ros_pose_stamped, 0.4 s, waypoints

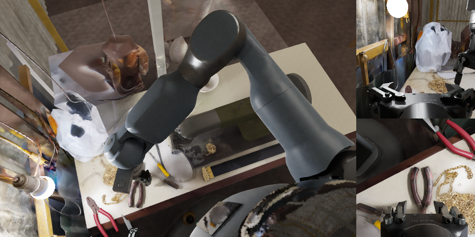R 341 73 34, -8 10 -99, 77 64 0, 55. L 292 221 112, 95 -11 -30, -12 -99 0, 103. Camera 142 62 939, 30 -27 -92, -67 -74 0
right_pose: {position: {x: 0.3408, y: 0.0733, z: 0.0341}, orientation: {x: -0.423, y: -0.904, z: -0.029, w: 0.060}}
right_gripper: {position: 0.0555}
left_pose: {position: {x: 0.2915, y: 0.2206, z: 0.1122}, orientation: {x: 0.805, y: -0.048, z: 0.591, w: 0.035}}
left_gripper: {position: 0.1032}

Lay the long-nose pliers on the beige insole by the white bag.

right_pose: {position: {x: 0.3389, y: 0.0736, z: 0.0080}, orientation: {x: -0.423, y: -0.903, z: -0.029, w: 0.062}}
right_gripper: {position: 0.0556}
